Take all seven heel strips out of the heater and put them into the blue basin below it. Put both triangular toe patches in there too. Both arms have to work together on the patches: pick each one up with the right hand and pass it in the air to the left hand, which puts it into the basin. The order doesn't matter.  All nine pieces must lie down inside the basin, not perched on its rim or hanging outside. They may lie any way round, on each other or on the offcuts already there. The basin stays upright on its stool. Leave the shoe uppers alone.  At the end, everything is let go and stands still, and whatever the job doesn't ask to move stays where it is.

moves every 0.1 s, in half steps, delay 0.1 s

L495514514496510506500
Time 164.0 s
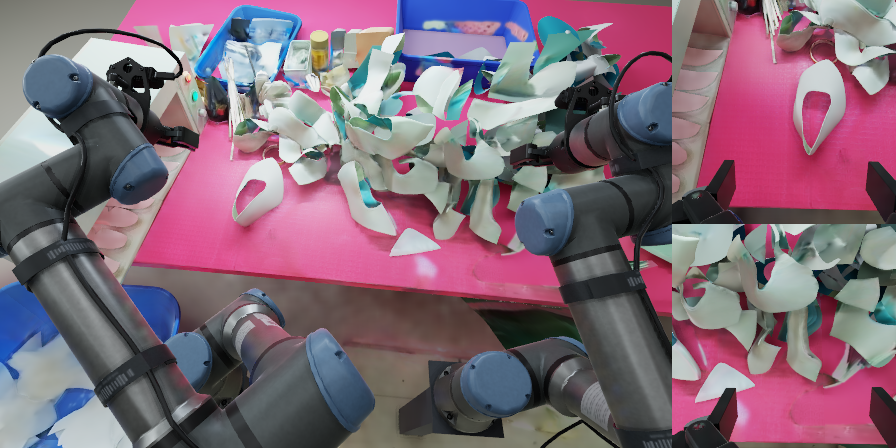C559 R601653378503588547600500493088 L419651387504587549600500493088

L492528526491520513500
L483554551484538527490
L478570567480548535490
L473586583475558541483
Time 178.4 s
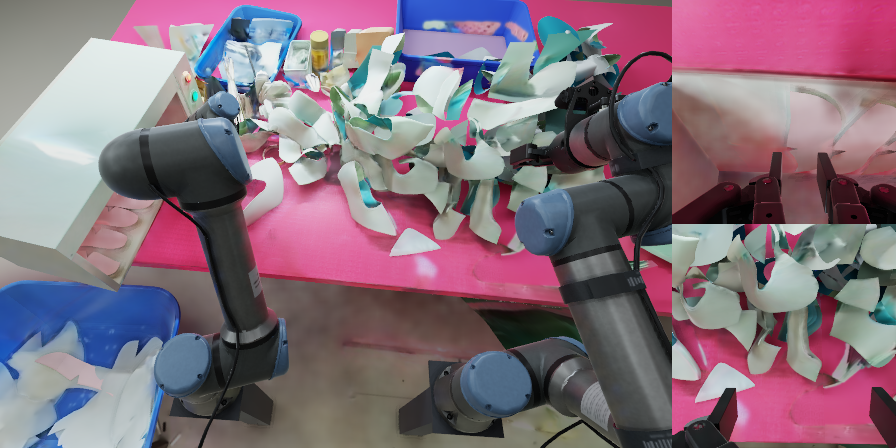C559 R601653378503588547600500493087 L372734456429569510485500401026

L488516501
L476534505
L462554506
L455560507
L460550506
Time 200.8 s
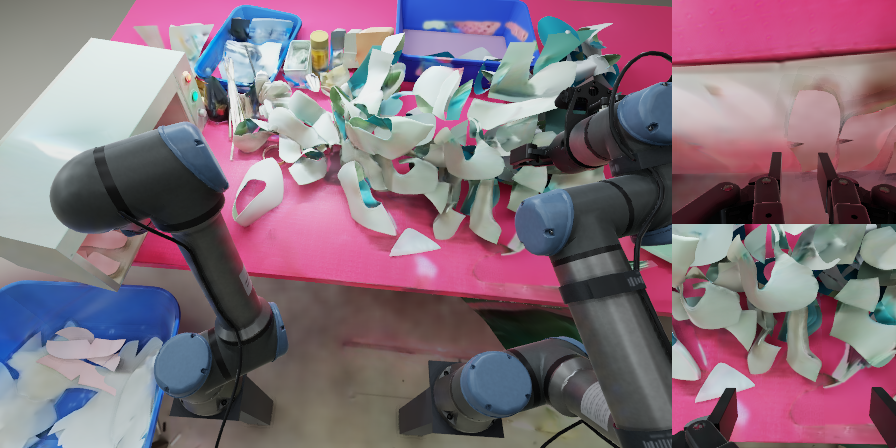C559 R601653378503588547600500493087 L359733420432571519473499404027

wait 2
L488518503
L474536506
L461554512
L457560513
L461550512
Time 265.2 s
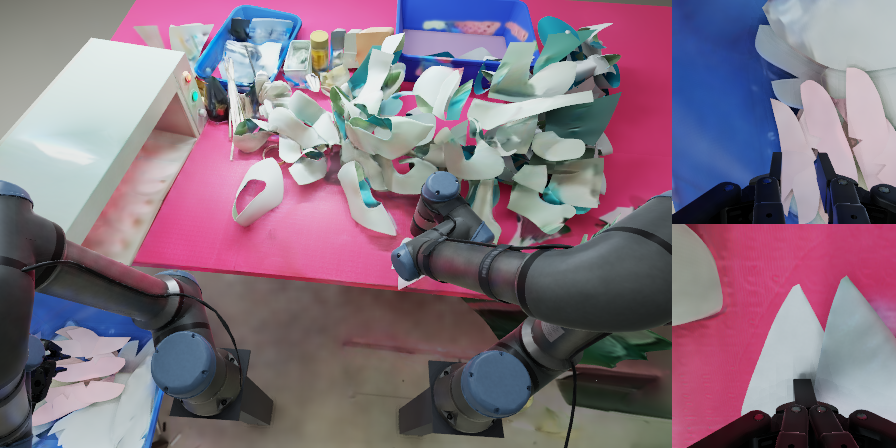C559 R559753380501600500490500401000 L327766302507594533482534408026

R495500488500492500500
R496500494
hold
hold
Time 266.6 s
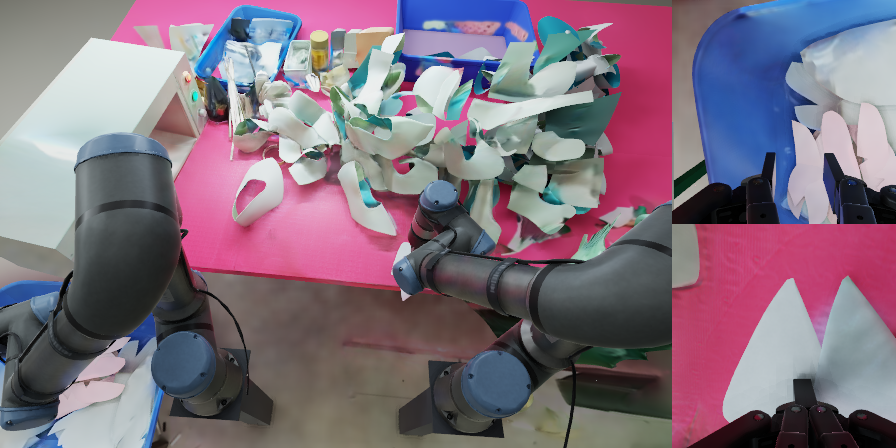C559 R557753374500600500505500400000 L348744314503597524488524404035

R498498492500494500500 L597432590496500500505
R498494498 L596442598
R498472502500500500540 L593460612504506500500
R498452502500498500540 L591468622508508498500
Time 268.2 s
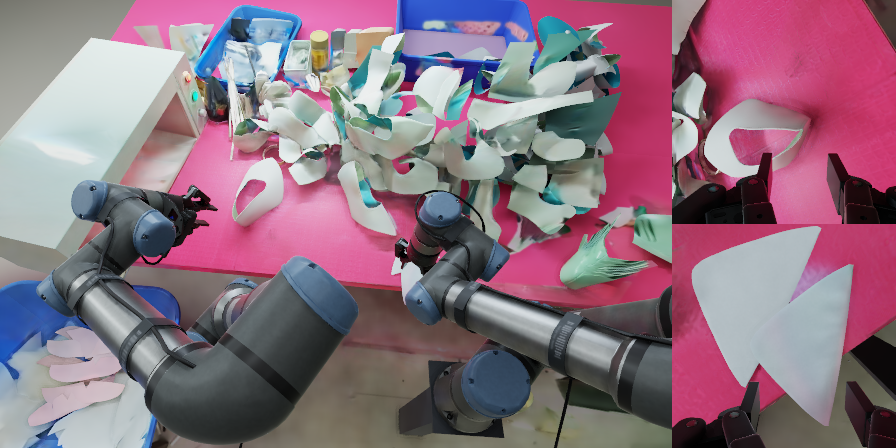C559 R554741356500600499580499440060 L428709385548578540445562444040

R492492469500452500500 L604450530525552479500
R493494476502462500500 L577462521517538487500
R497496488500480500500 L535482510508518494500
R498498496500492500500 L516492505504508498500
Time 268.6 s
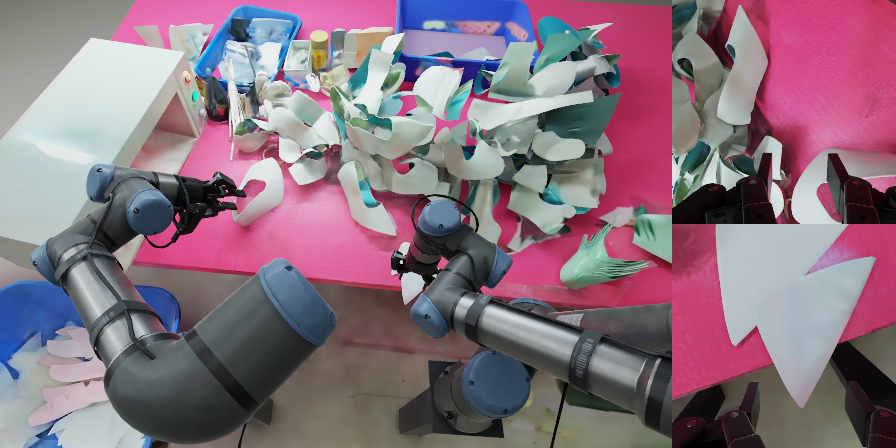C559 R553740351500600500593500463060 L444702390565567534440574469040

hold
hold
hold
hold
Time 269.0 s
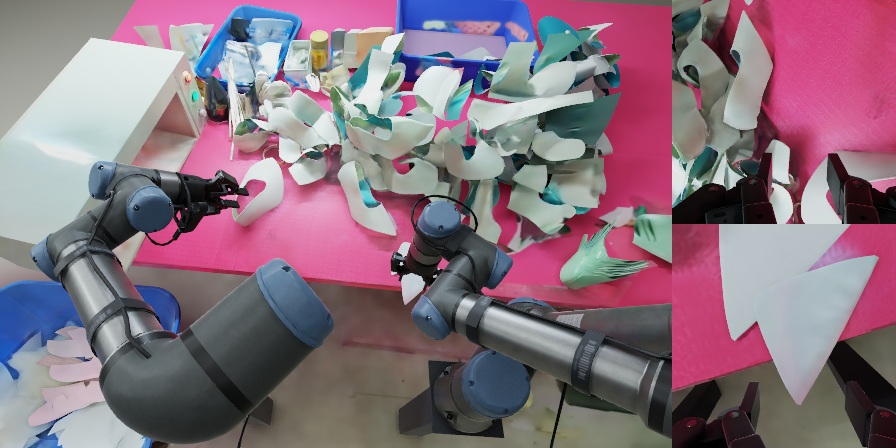C559 R553740351501600499593499463060 L444702390565567534440574469040

R498518492
R497538482502498502500
R495554478
R495552482
R499548490
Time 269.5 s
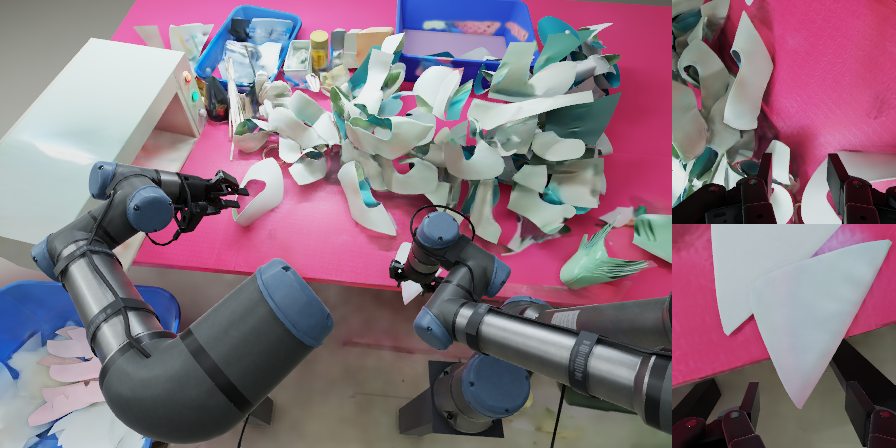C559 R552747348500600500593500463060 L444702390565567534440574469040

R500544494
R500540498
R500540498
R500524500500500500460
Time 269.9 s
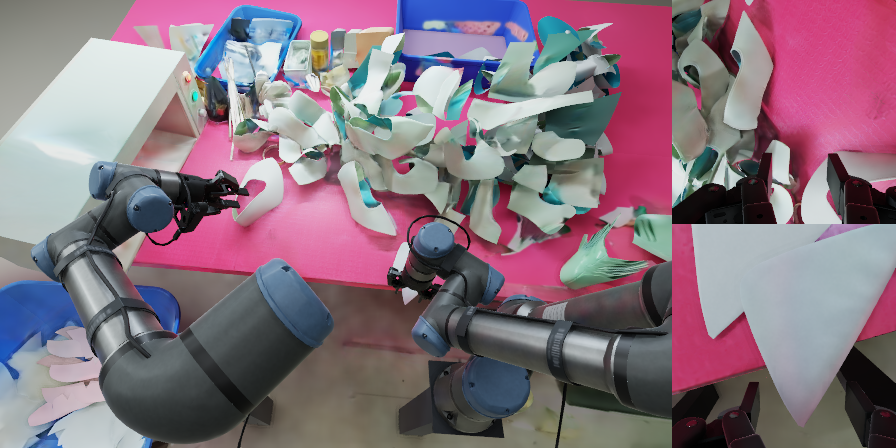C559 R552755347500600500593500463060 L444702390565567534440574469040

R502510500500500500460
R500498500500500500460
R500500500500500500460
R500500500500500500460
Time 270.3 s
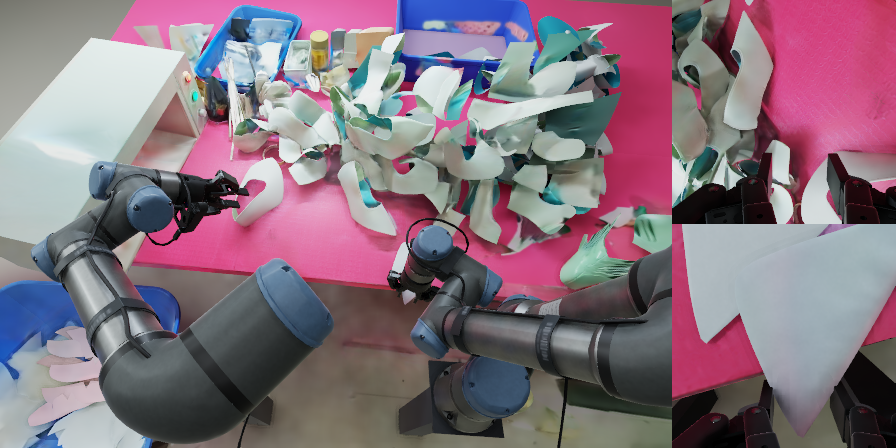C559 R552757347500600500593500464040 L444702390565567534440574469040

R500500500500500500460
R500478500500500500460
R500456500
R492434504
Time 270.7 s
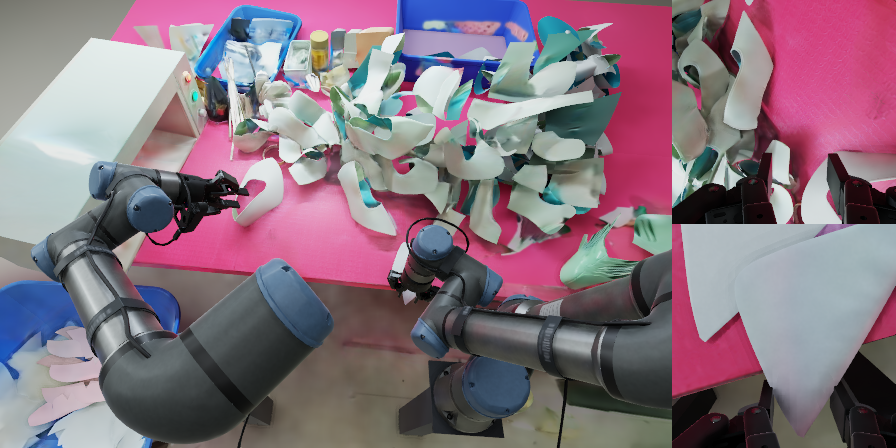C559 R552755347500600500593500464040 L444702390565567534440574469040

R488430505
R457424515
R430420526
R394420536500496504490
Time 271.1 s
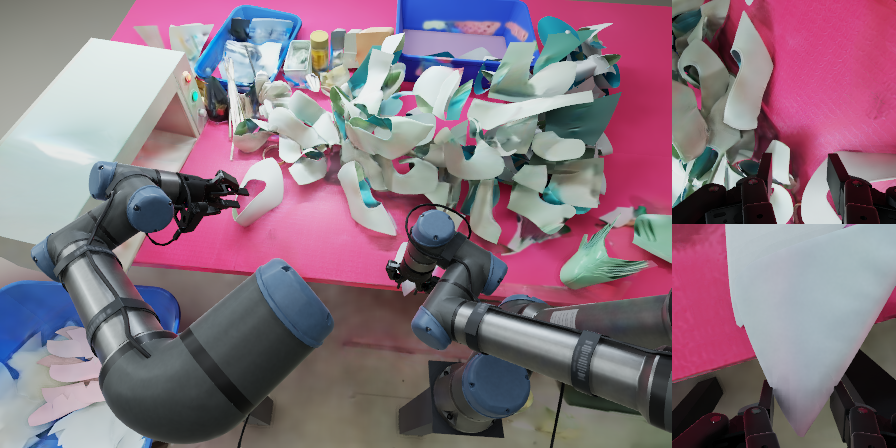C559 R545740350500600500593500464040 L444702390565567534440574469040

R379422541500492506490
R365436546499480518490
R361444548499472524490
R357458549498462536490
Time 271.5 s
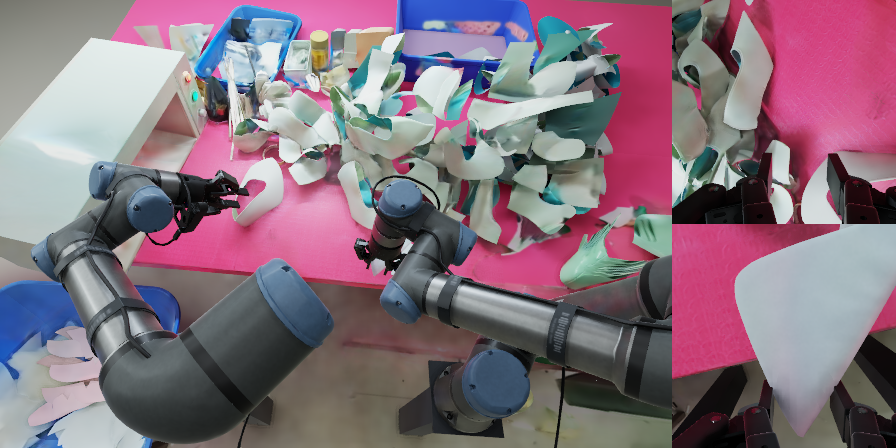C559 R525728356493600500595507471040 L444702390565567534440574469040

R355462551498458538490
R353470551497452544490
R351470551497450544490
R351472551497450546490
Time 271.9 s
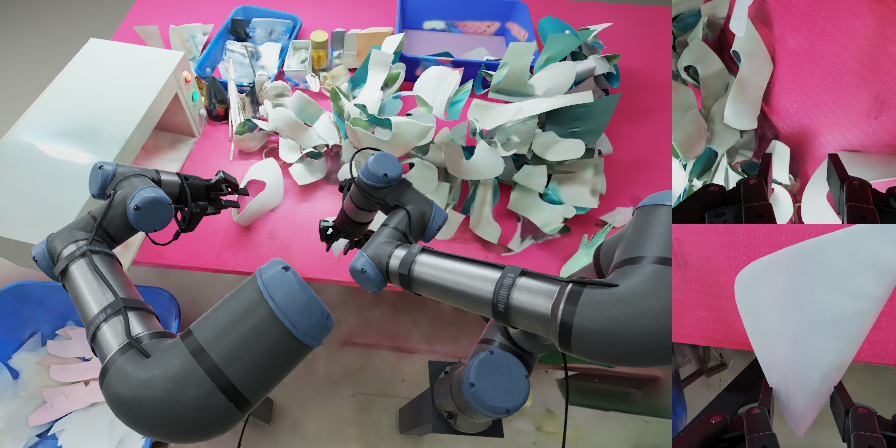C559 R498721365469595493595531497040 L444702390565567534440574469040

R351472551497450546490
R357472549497452546490
R361472548497454544490
R394480538498464534490
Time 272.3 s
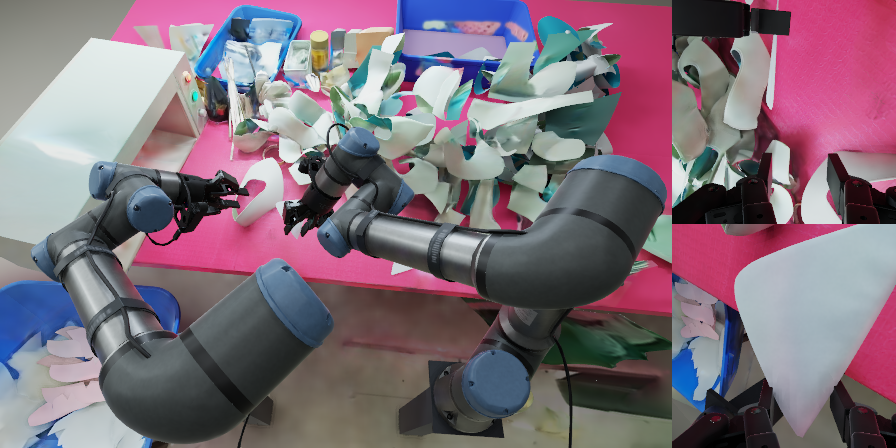C559 R472716374448582478579557524040 L444702390565567534440574469040

R422486527499474524490
R465494514499488510490
R486498507
hold
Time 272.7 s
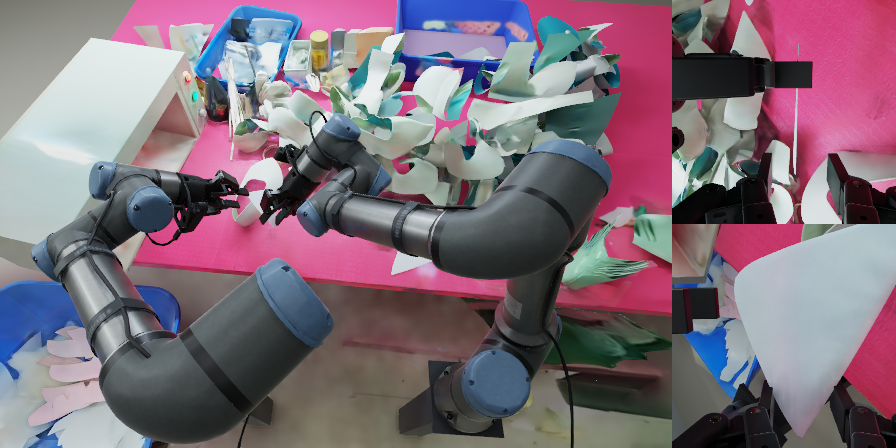C559 R459714379441574469566567535040 L444702390565567534440574469040

hold
hold
L510510505
L519520511
L531530516500498498500
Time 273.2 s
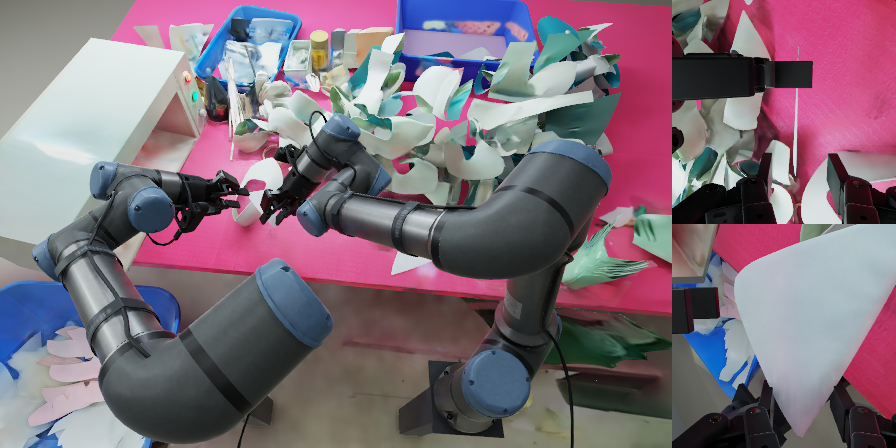C559 R459714379441575469566567535040 L445703390565567534440574469040

L533532518
L531530516
L527528516
L517516509502498500460
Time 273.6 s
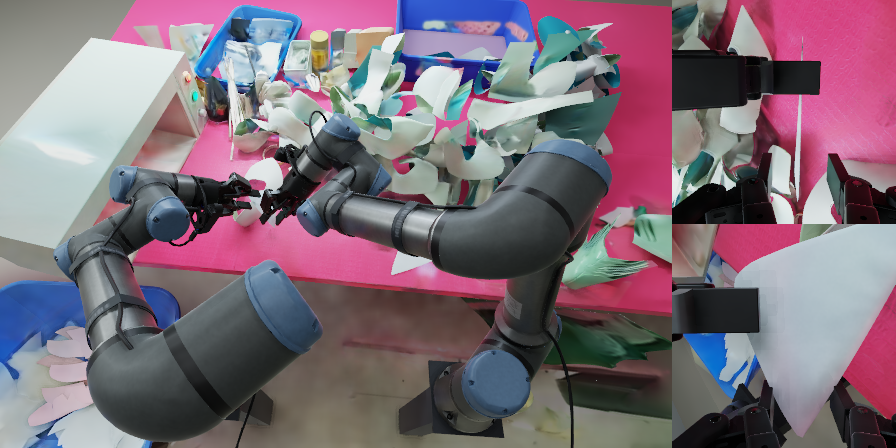C559 R459714379441575469566567535040 L450708393566567535441574469040

L510508505502498500460
L502500500500500500462
L500500500500500500478
L500500500500500500493
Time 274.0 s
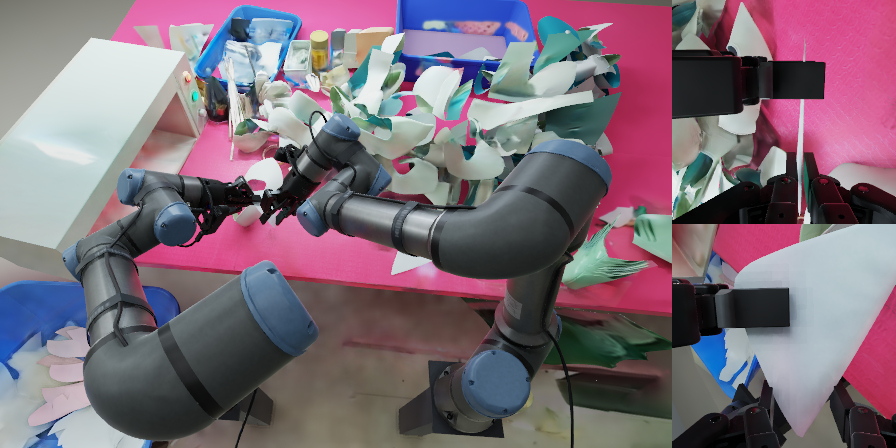C559 R459714379441575469566567535040 L452710394566567536441575469005

hold
hold
hold
R500500498500500500520
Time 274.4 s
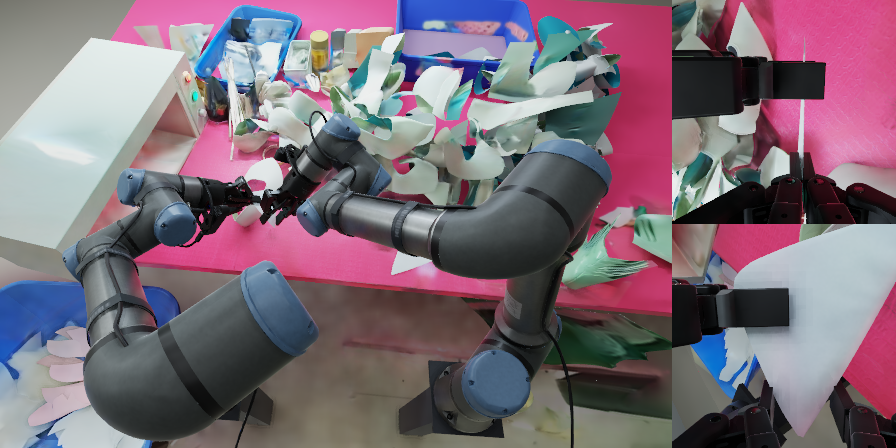C559 R459714379441575469566567535040 L452710394565567536441575469002

R500500498500500500520
R519486491500500500520
R535470486500500502513
R559464484496512498500
